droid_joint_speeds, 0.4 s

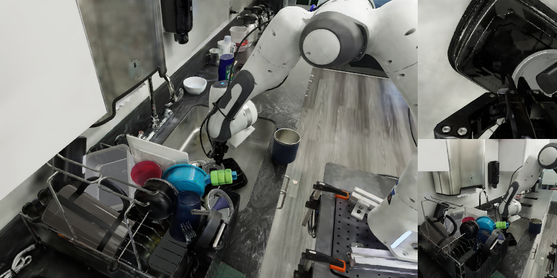R joints -8 49 -8 -109 15 157 -14, 575 -168 -70, 0 1 -100, 25 97 1, 9. Camera 308 590 705, 29 -71 -63, -92 -38 0

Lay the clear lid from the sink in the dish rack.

[0.09, -0.32, -0.07, -0.23, -0.04, -0.05, 0.03, 0.99]
